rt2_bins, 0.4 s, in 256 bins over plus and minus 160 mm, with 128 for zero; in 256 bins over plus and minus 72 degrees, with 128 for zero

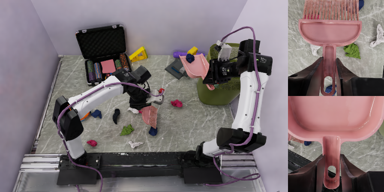R 276 -292 335, 52 42 -74, 35 -90 -27, 26. L 227 2 182, -4 -42 -90, -99 14 -2, 21. Camera -180 9 947, 52 -3 -85, -2 -100 3

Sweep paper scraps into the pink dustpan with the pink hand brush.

0 110 132 85 123 128 146 255 129 128 128 128 128 128 255
